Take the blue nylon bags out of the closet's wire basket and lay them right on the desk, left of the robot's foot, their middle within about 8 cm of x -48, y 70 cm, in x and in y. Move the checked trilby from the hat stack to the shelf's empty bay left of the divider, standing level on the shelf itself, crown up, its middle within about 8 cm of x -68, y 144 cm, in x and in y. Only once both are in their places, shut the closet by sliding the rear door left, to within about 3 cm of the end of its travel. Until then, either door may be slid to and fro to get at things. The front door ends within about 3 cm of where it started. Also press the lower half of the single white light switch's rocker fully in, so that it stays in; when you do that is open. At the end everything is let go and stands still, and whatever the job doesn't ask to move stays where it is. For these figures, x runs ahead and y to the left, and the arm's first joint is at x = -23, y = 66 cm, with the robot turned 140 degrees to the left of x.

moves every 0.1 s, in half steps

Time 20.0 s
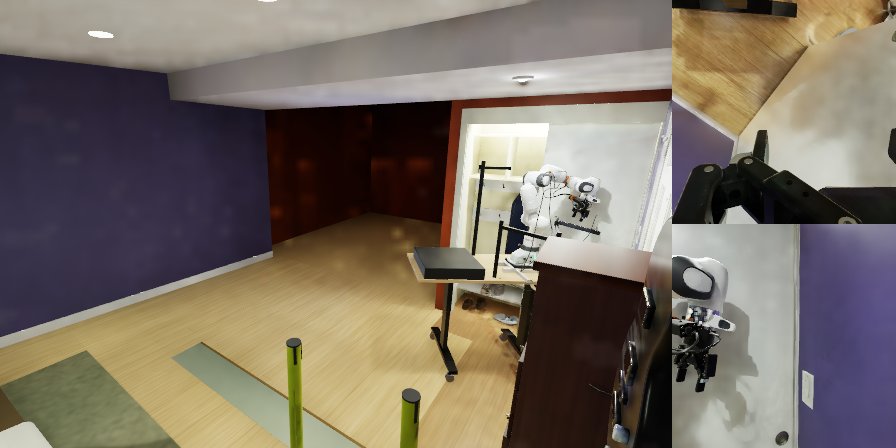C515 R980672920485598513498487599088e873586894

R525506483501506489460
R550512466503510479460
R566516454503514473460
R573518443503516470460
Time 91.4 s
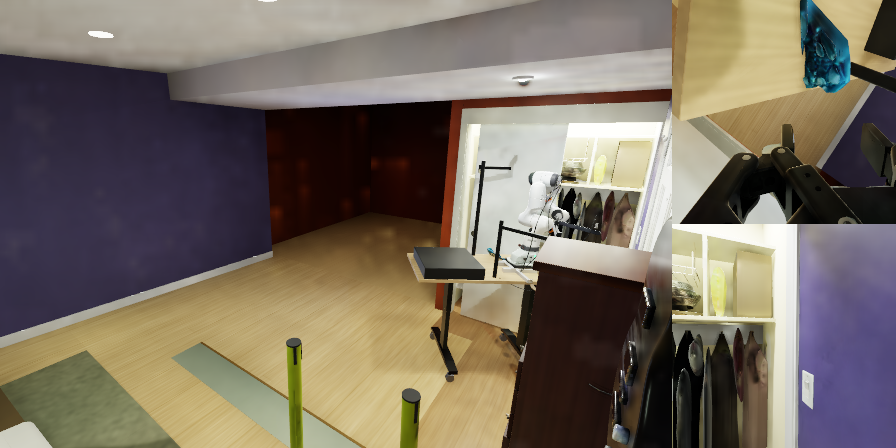C515 R907720954424564514435427479055e892586901

R597366516517558495500
R597364516514558495500
R597366516514560495500
R598366514514560495500
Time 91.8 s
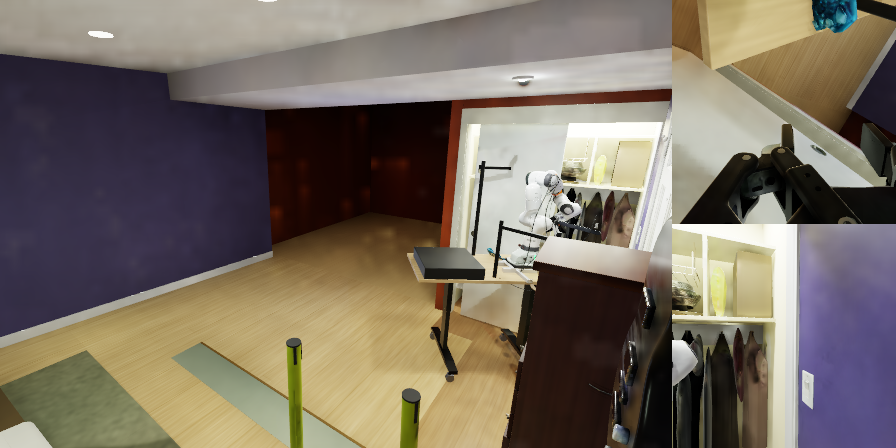C515 R925700954435564540428430496055e879585892

R598366514516558497500
R598366514516558497500
R600366513517558498500
R600364516517556498500
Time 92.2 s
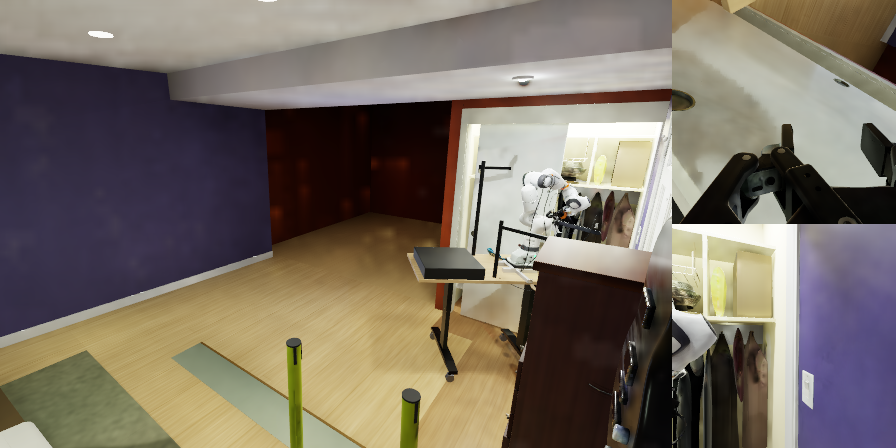C515 R942682953452564560427433513055e870586888

R600364516517556501500
R599362519520554504500
R599362519519552507500
R599362522519550510500
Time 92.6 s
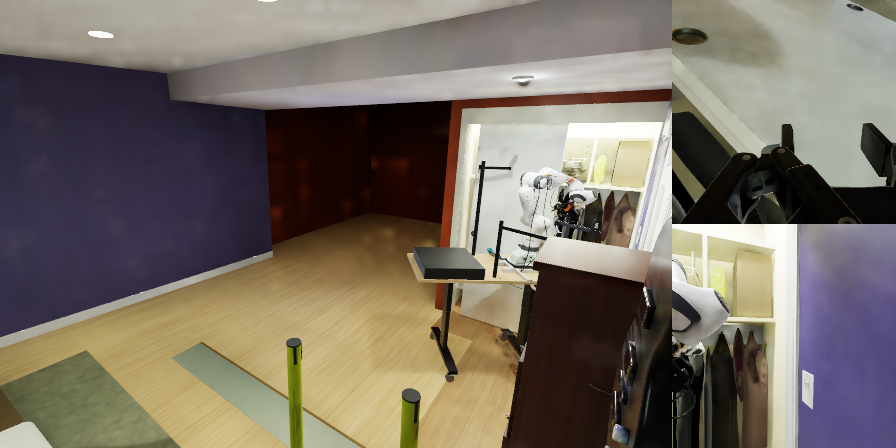C515 R957664954470559575433431527055e865587887

R601362523521548511500
R603362526522546515500
R605362527523546517500
R604362530524544521500
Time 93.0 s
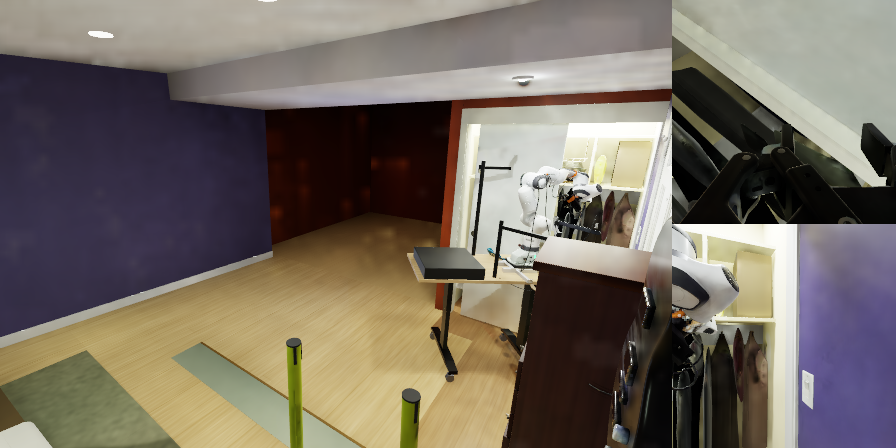C515 R971644957484551585445425535055e865587887

R607362533527542524500
R607364536528538529500
R608364538529536530500
R611364538529534530500
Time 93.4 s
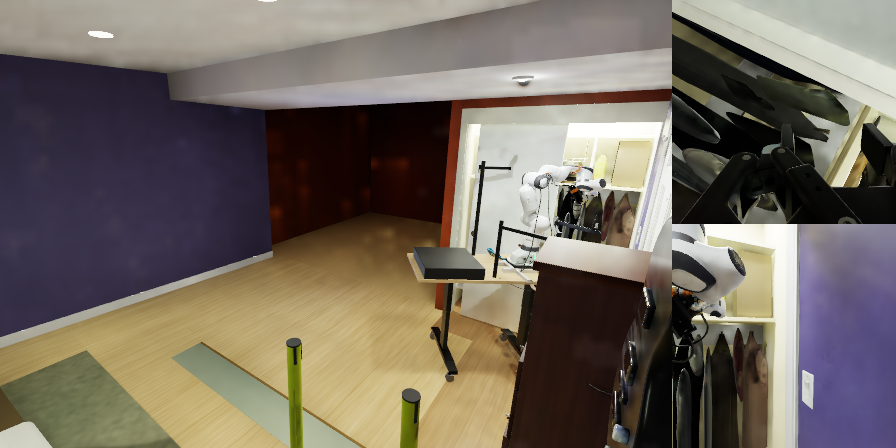C515 R984625960496539592461415535055e868586887

R611364538529534530500
R611362541528534531500
R609362545529534533500
R606360547529534533500
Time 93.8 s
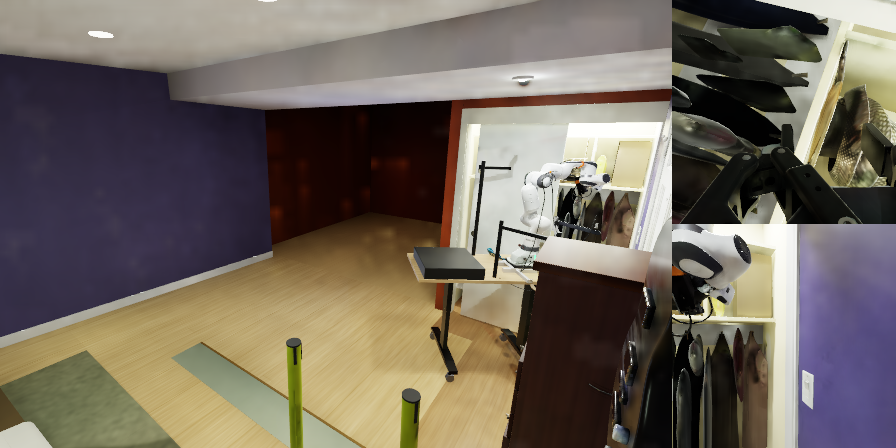C515 R998605964508528596480407529055e874586889

R606360547531534532500
R605360546531534532500
R606358545531532532500
R579398534524522524500
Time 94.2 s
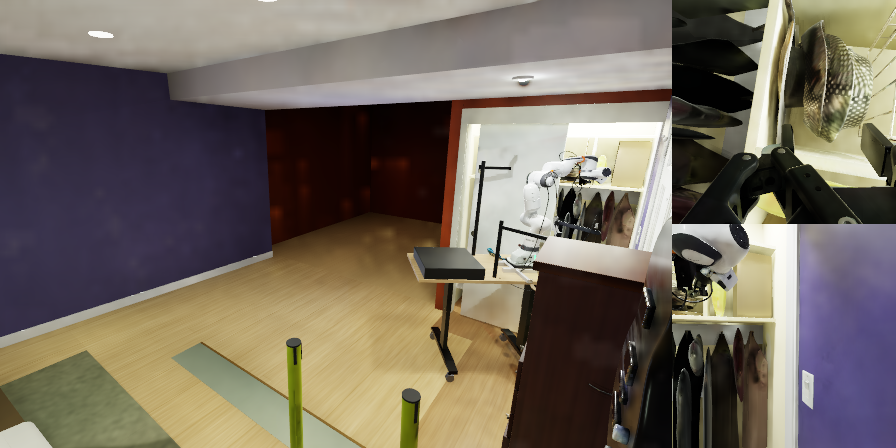C515 R999587969521519596497402520055e879585891

R552436526518512514500
R534468518514506509500
R525482513511504506500
R518484511510504505500
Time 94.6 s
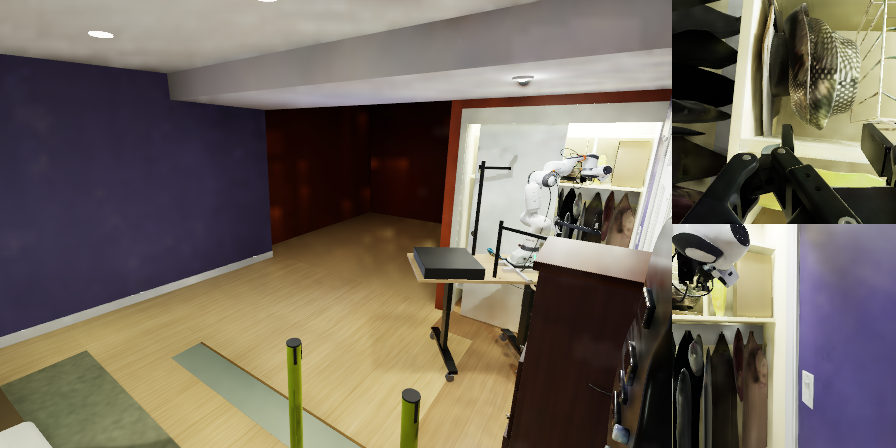C515 R999583970523517596501401517055e882585892

R515482511510504505500
R509484508508504503500
R505490506
R503494500
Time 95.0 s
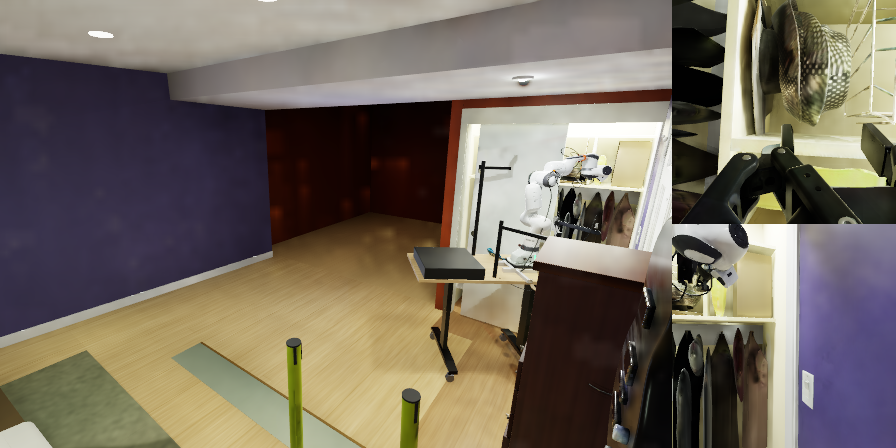C515 R999581972524514596503401513055e883585892

hold
hold
hold
hold
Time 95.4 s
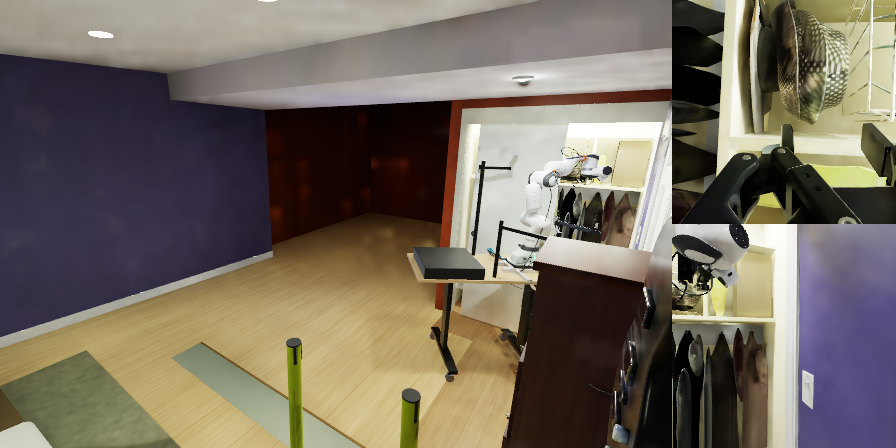C515 R999580971524513596503401513055e883585892

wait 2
R495490515499504514500
R494478529500508530500
R490468541499512541500
R489464547497514545500
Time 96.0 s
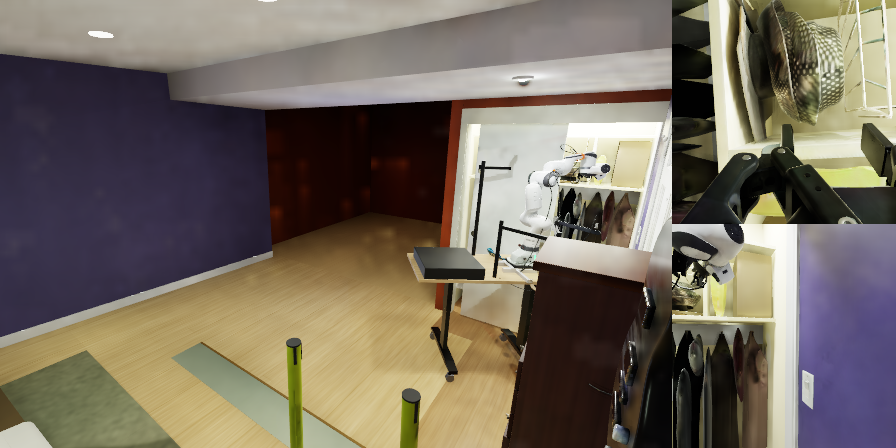C515 R999577974525514596515402510055e883585892

R487466549496516547500
R489468545494516548500
R490468543496516549500
R492468542496516549500
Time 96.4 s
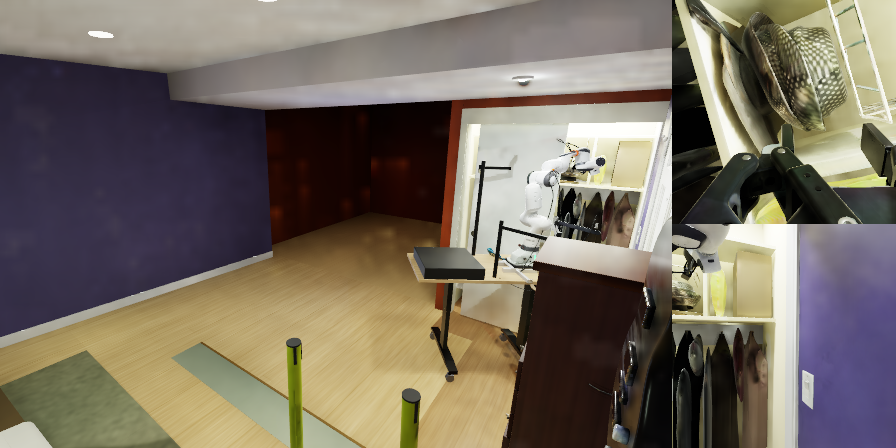C515 R999570983528521594543410507055e883585894

R496470544496516549500
R499470544496516549500
R502470544496518549500
R504470544496518549500
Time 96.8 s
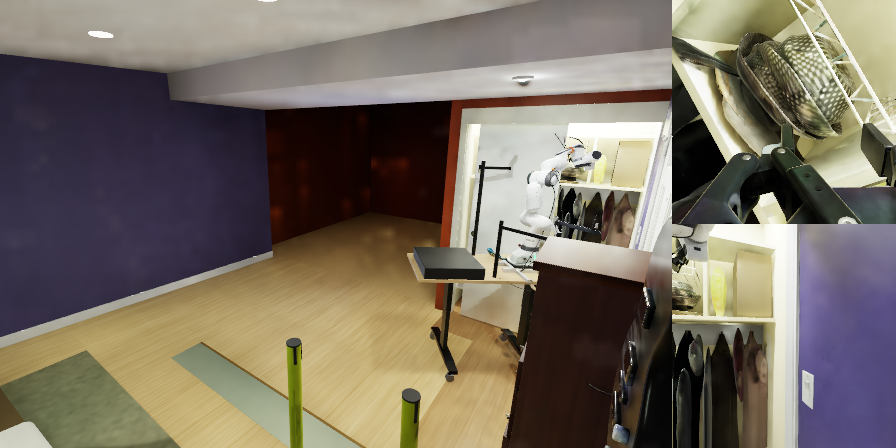C515 R999564990528528592565424503055e885585896

R504468544496518549500
R504468544496518549500
R504466544496516549500
R504466544497516551500
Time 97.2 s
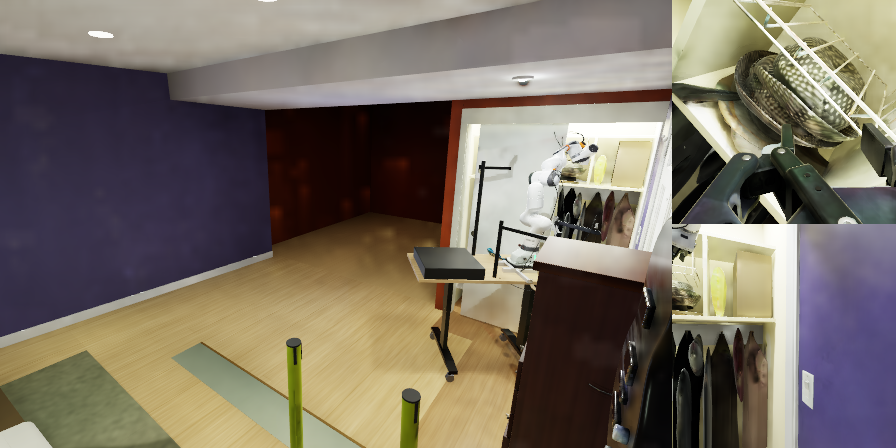C515 R999559997528534590582443496055e890586898

R507480529496510535500
R509492513495506521500
R510502502494502511500
R506508498494500505500
